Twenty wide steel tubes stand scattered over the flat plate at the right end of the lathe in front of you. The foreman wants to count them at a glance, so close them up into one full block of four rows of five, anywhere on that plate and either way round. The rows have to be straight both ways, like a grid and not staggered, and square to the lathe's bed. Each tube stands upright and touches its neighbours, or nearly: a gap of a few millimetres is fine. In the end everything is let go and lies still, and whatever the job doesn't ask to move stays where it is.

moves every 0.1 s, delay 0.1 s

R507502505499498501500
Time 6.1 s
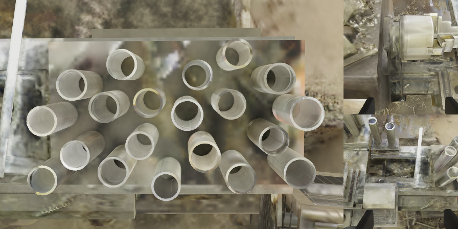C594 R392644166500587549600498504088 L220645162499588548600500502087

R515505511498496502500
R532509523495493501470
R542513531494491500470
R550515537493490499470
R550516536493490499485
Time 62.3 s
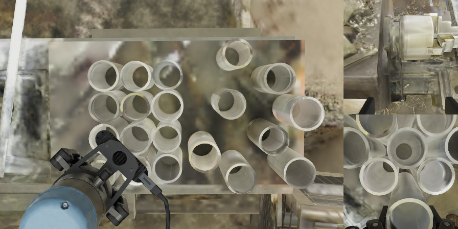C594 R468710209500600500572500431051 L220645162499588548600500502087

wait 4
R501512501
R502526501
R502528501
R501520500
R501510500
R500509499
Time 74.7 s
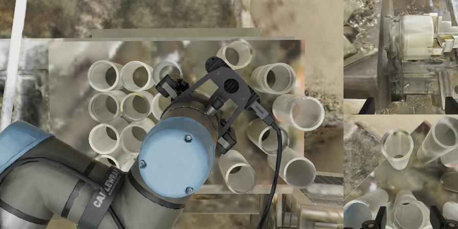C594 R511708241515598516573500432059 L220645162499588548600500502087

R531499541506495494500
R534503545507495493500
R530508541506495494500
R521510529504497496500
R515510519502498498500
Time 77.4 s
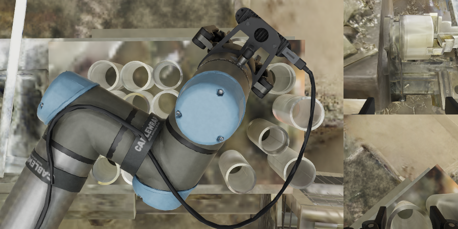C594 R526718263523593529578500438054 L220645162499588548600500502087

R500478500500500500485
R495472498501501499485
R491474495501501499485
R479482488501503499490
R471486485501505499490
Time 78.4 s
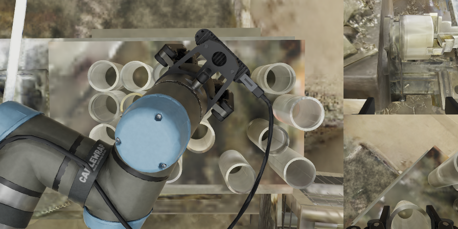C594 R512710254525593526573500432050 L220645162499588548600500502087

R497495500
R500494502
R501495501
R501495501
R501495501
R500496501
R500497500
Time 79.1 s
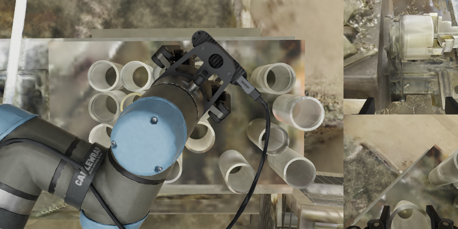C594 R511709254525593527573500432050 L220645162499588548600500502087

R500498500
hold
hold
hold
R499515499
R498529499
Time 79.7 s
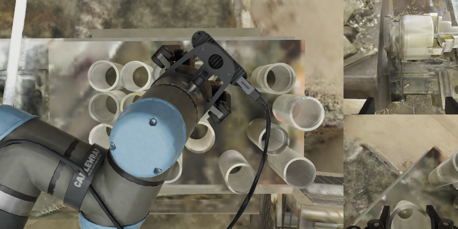C594 R511709254525593527573500432050 L220645162499588548600500502087

R497530499
R498522499
R499512500
R500510500
R500506500500500500514
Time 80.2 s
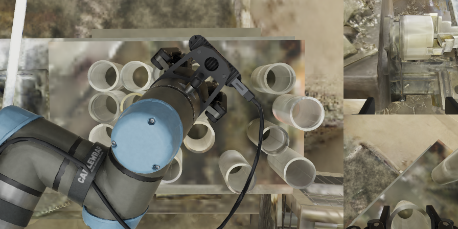C594 R510717253525593527573500432050 L220645162499588548600500502087

R500504500500500500512
R500484499499500500512
R499465499499500500506
R507468499500497499500
R514485500502493498500
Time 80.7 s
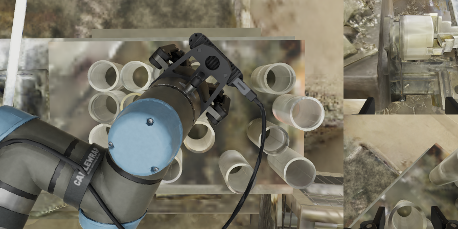C594 R510712253526593527573500431061 L220645162499588548600500502087

R532497500503485497500
R543497500505480497500
R552500499506477496500
R550503499506477497500
R546507500505479497500
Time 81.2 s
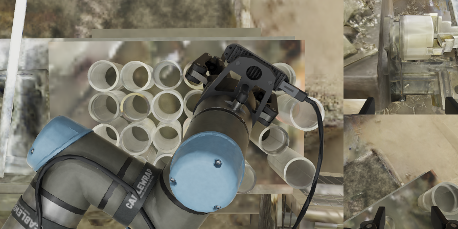C594 R527705254522589541588500453061 L220645162499588548600500502087

R542509500505480498500
R529511499504486499500
R520510499502490500500
R508508499500496500500
R504506499
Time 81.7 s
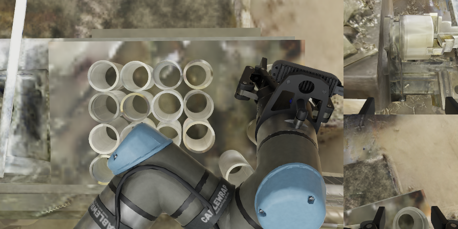C594 R542706255513585551597500476061 L220645162499588548600500502087

R500506499
R500502500
R500502500
R500504499
R500504499
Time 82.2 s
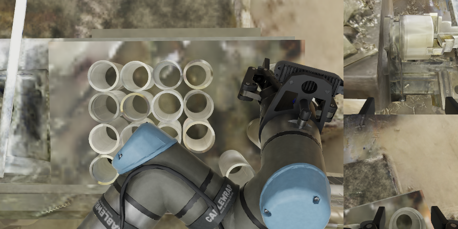C594 R542707255513585551597499477061 L220645162499588548600500502087

R500503500
R500503500
hold
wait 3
R500508500
R500516500
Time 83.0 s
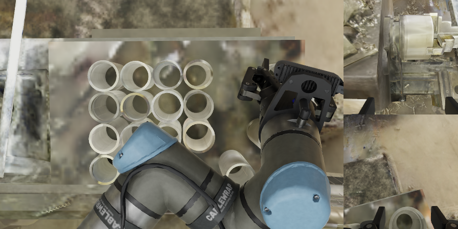C594 R542708255513585551597499477061 L220645162499588548600500502087

R500521500
R500522500
R500518500
R500515500
R500505500500500501476
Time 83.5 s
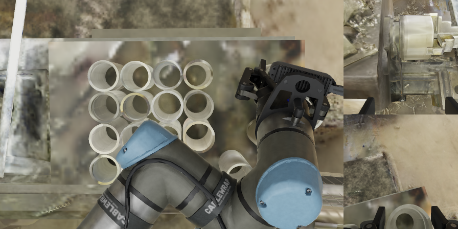C594 R542716255513585551597499477061 L220645162499588548600500502087

R500500500500500501476
R500487500500500500476
R500478500500500500484
R495471496501506499484
R490468493501511499484
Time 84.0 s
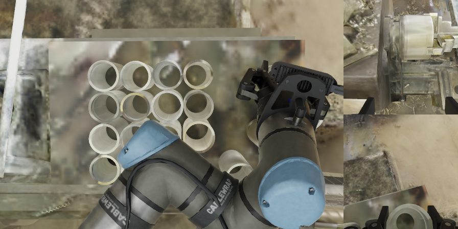C594 R542715254512586550597500476053 L220645162499588548600500502087

R476479483501525499490
R467487477501534499490
R463493474501536500490
R469490478501532499490
R479492485501522499490
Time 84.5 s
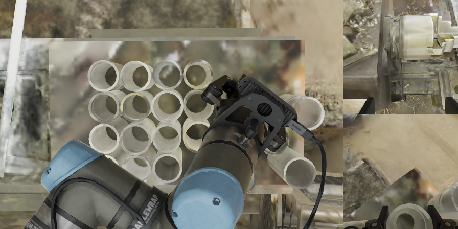C594 R530710245532585541578500438053 L220645162499588548600500502087

R485494490501515499490
R494494496501506499490
R497494499
R500493501
R501494501
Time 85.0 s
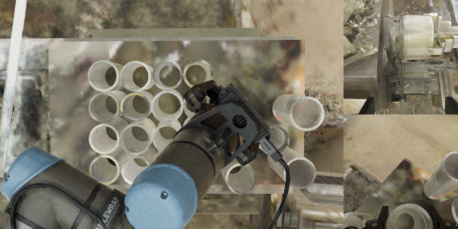C594 R525709241539585534566500425053 L220645162499588548600500502087

R501494501
R501494501
R500495501
R500496501
hold
hold
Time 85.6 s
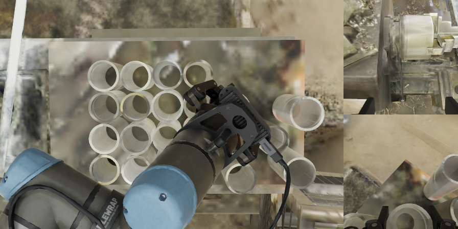C594 R525708241540585535566500425053 L220645162499588548600500502087

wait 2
R499515500
R498529500
R497532500
R498523500
R499513500
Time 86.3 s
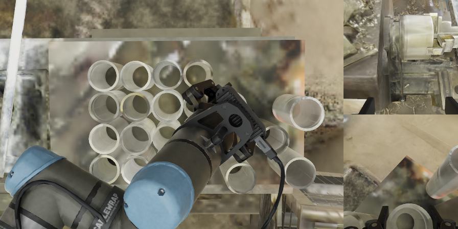C594 R525715241540585535566500425053 L220645162499588548600500502087

R500511499
R499507499500500501514
R500505499500500501513
R500485499500500501513
R500466499499500500507
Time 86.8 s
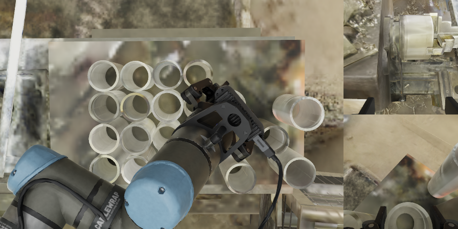C594 R524717241540585536566500425058 L220645162499588548600500502087

R510468498
R520485497499498500500
R543498495500496501500
R558501494499495501500
R564505493499495501500
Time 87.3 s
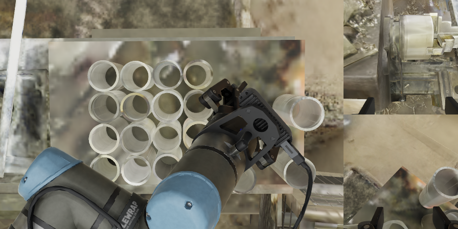C594 R535705241539584537569500427065 L220645162499588548600500502087

R557510494499496500500
R539512495499497501500
R527511496
R511509497
R505508498
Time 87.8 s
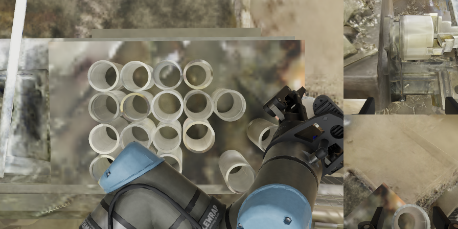C594 R555706239537585538572500431065 L220645162499588548600500502087

R500507499
R499507499
R499507499
R499507499
R500504500
R500503500
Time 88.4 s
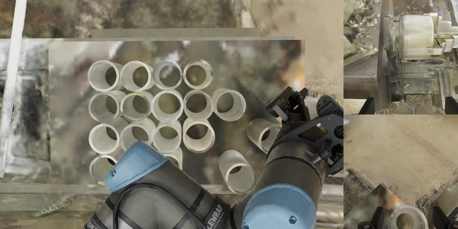C594 R556707239537585538572500431065 L220645162499588548600500502087

hold
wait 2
R500509500500499500500
R500516500
R500522500
R500522500
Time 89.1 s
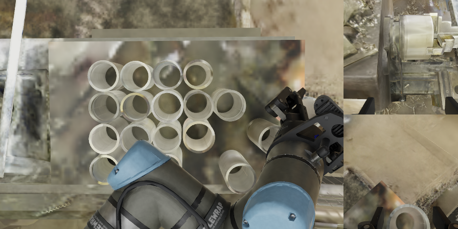C594 R556711239536585538573500431065 L220645162499588548600500502087

R500518500
R500513500
R500505500500500500477
R500500500500500500477
R500488500500500500477
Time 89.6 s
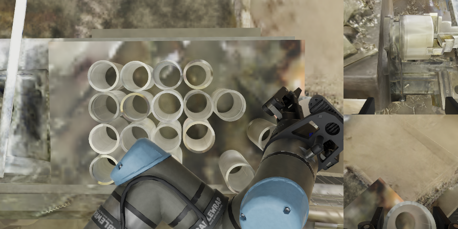C594 R556717239536585538573500431065 L220645162499588548600500502087

R501477500500500499485
R494470506501500499484
R488468511501500499484
R471479523
R461488530
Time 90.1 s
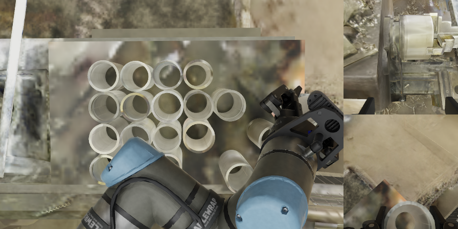C594 R553710241536585538573500431058 L220645162499588548600500502087

R451493538
R451493538
R455493530
R460493520
R472493508
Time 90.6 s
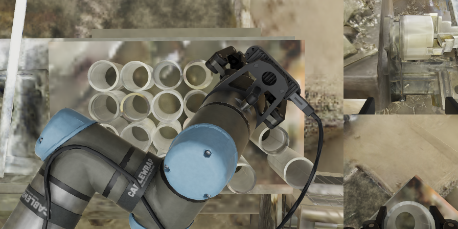C594 R531710255536586537573500431058 L220645162499588548600500502087

R480493502
R492493499
R496493501
R500493502
R500494501
